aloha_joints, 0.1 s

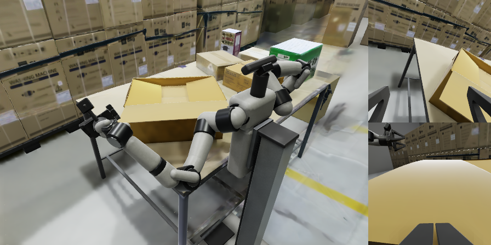R joints -38 90 -105 -136 18 -56 3, 197 -46 266, 49 86 16, 87 -47 -13, 0. L joints 28 60 93 -104 87 70 -37, 336 533 412, 96 -25 -16, -17 -90 40, 88. Camera -473 777 910, 63 -53 -56, -65 -76 0
[0.491, 1.052, 1.627, -1.816, 1.527, 1.230, -0.646, 0.98, -0.658, 1.571, -1.824, -2.369, 0.308, -0.970, 0.058, 0.00]

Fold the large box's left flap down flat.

[0.491, 1.052, 1.627, -1.816, 1.527, 1.230, -0.646, 1.00, -0.785, 1.708, -1.818, -2.476, 0.244, -0.939, 0.126, 0.00]
